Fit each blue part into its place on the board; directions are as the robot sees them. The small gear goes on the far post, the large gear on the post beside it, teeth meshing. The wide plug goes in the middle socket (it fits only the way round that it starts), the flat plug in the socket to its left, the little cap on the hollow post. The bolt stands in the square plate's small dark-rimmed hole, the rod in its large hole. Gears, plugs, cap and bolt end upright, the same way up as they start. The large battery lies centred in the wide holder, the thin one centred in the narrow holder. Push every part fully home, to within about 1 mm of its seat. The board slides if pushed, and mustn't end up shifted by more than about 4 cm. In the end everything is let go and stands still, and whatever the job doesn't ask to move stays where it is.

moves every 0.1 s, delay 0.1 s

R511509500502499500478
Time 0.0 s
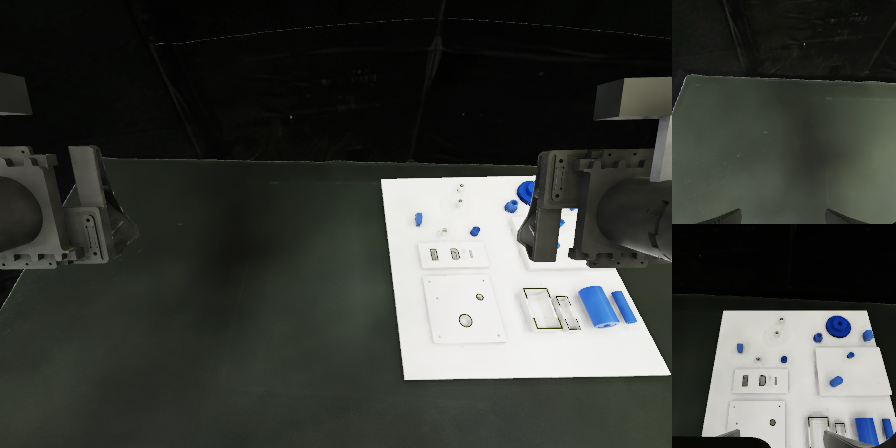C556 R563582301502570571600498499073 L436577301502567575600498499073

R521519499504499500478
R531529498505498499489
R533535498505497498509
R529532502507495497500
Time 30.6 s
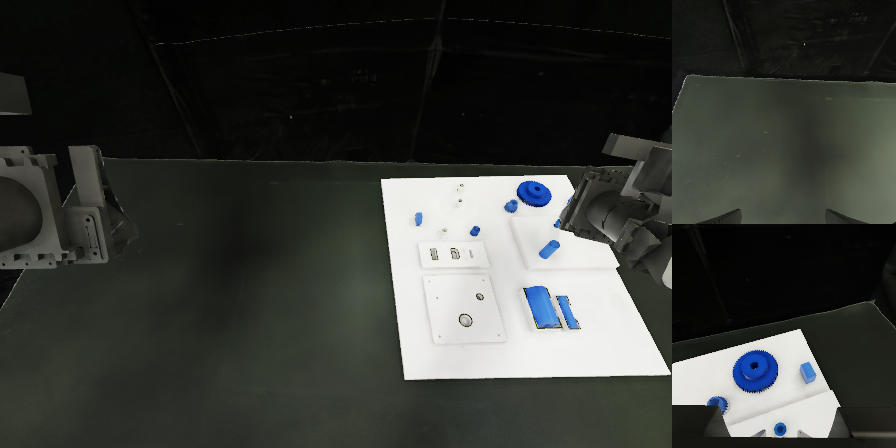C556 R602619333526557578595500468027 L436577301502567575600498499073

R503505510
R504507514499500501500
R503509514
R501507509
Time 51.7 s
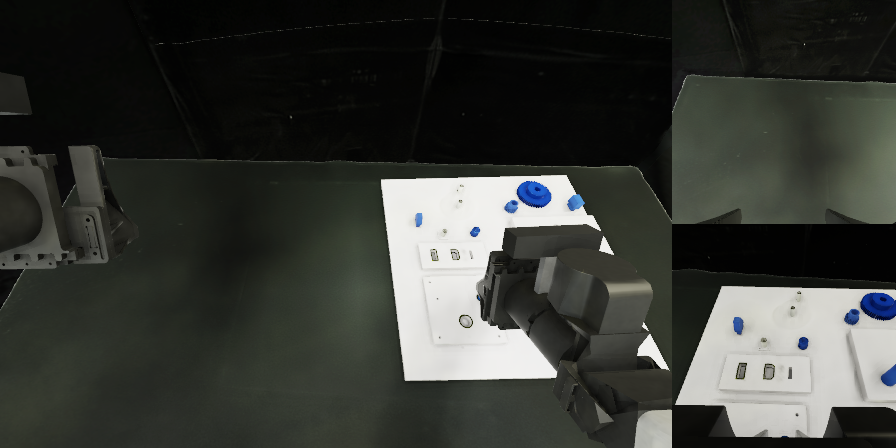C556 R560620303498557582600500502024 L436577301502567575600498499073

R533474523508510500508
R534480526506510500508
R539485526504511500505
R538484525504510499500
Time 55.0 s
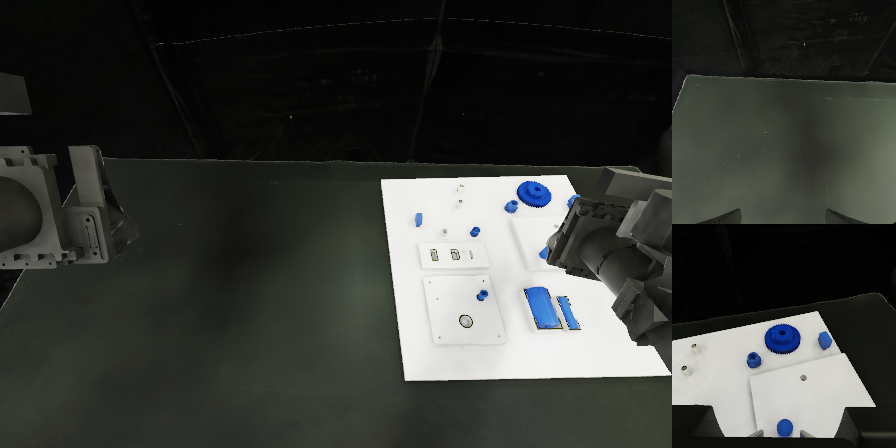C556 R590615318522553582596501474032 L436577301502567575600498499073

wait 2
R501504504
R503507509498499501500
R504511514497500501500
R505517516495500501500
R504526510493500502500
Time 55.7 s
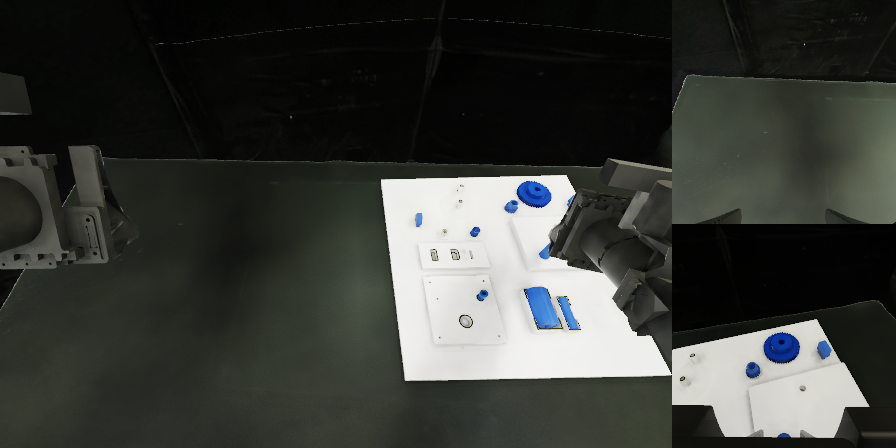C556 R591614322522552582596501473032 L436577301502567575600498499073

R502530504492500502500
R501528500493500502500
R501524498493500502500
R500521497494500502500
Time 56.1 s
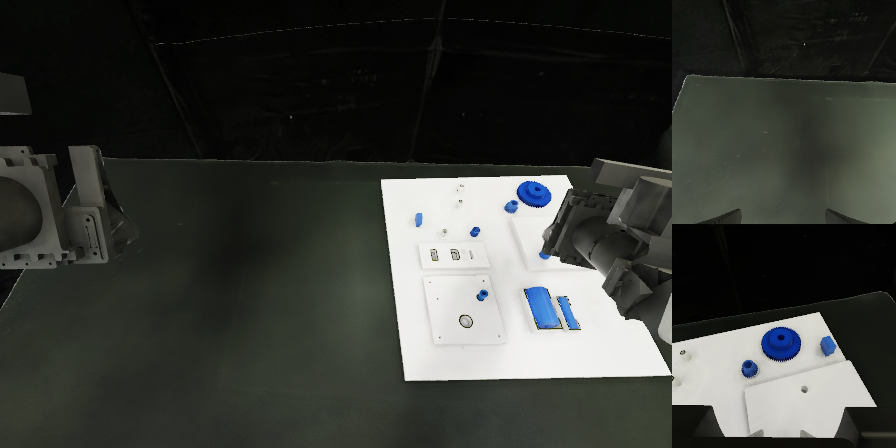C556 R591619323522556580596501473032 L436577301502567575600498499073

R500520496495500502500
R500522494494500502500
R499524493493500502500
R499524493493500502500
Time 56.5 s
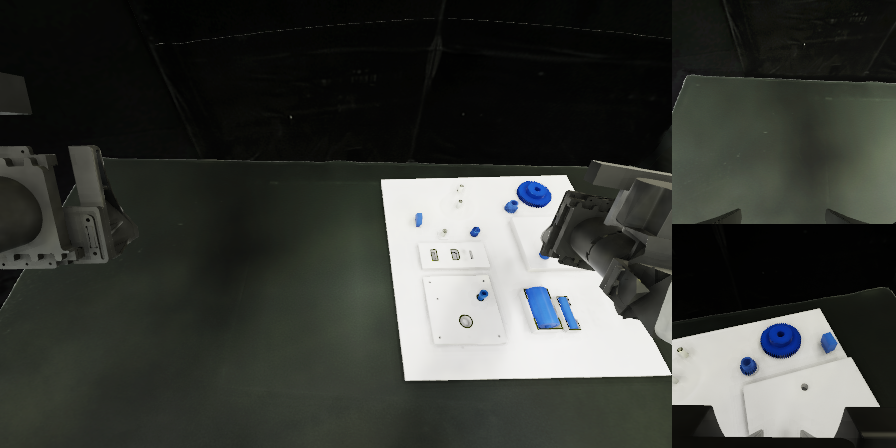C556 R591620323521557579596501473032 L436577301502567575600498499073

R499522493494500502500
R499520494494500502500
R499520494495500502500
R499519494495500501500
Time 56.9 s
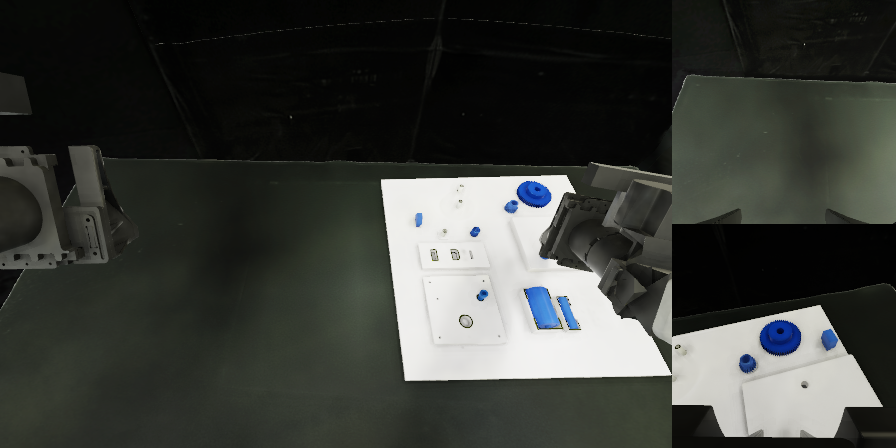C556 R591621323521558579596501473032 L436577301502567575600498499073

R499519494495499501500
R499517494495500501500
R499511494496499501500
R499507495
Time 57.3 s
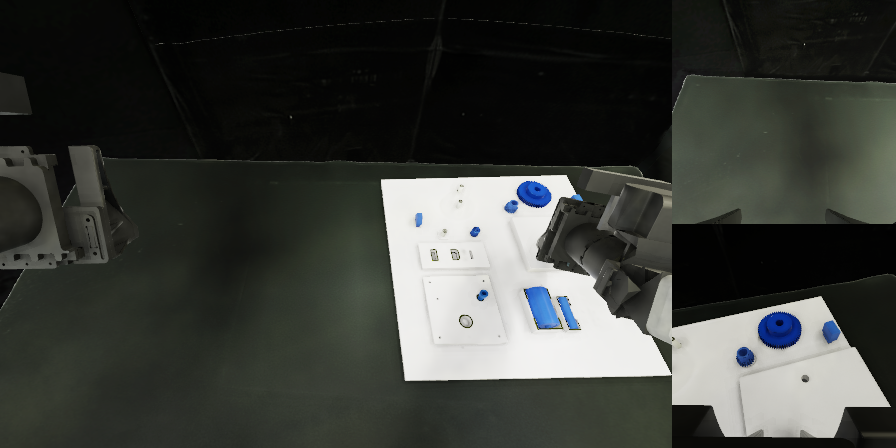C556 R591624322521560577596501473032 L436577301502567575600498499073

R499505496
R499505496
R498504497
R498503497
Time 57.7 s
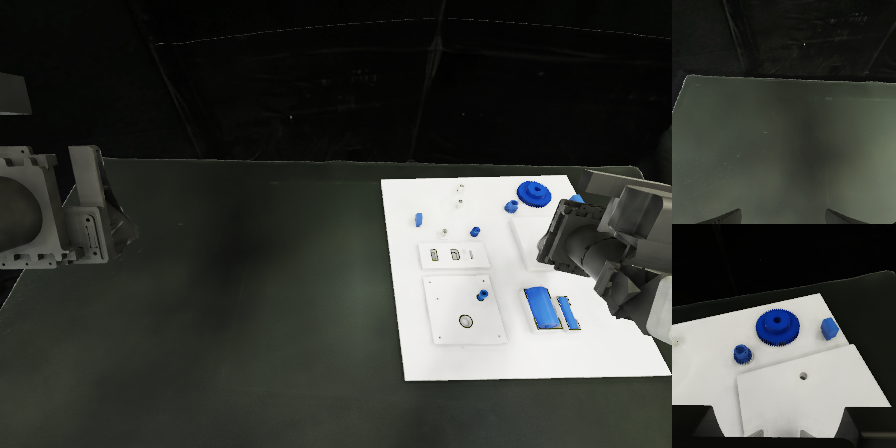C556 R592625322521561577596501473032 L436577301502567575600498499073

R499502498
R499502499
hold
hold
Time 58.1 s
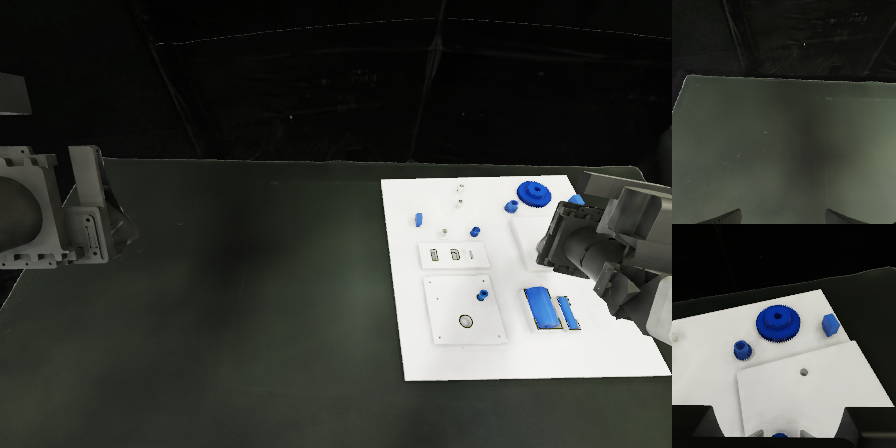C556 R591626321521562576596501473032 L436577301502567575600498499073

hold
hold
hold
R500499500501501500468
R500499500501501500468
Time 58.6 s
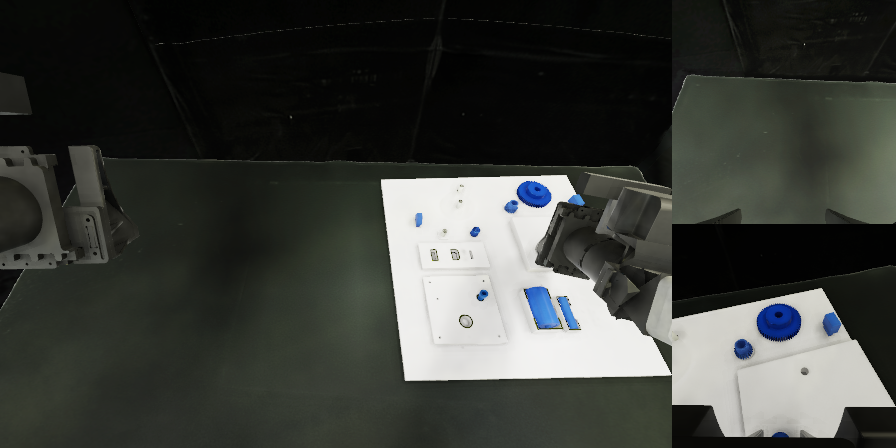C556 R591626321520562576596501473018 L436577301502567575600498499073

R500499500501501500482
R500499500501501500487
R500499500501500500487
R500499501501500500487
